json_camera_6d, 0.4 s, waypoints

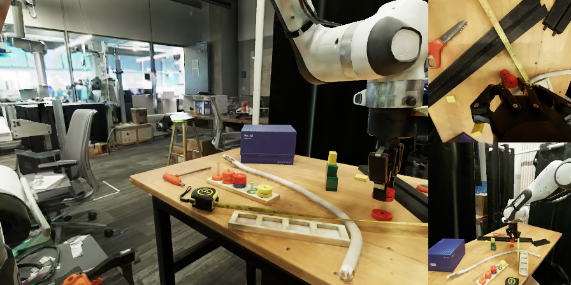R 340 99 506, 4 98 19, -73 16 -66, 37. Camera 271, -2 -98 -21
{"arm": {"position": [0.340, 0.099, 0.506], "rotation": [0.677, 0.111, -0.727, -0.735, 0.155, -0.661], "gripper": 0.037}}

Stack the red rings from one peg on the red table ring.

{"arm": {"position": [0.348, 0.128, 0.521], "rotation": [0.684, 0.137, -0.717, -0.729, 0.157, -0.666], "gripper": 0.000}}
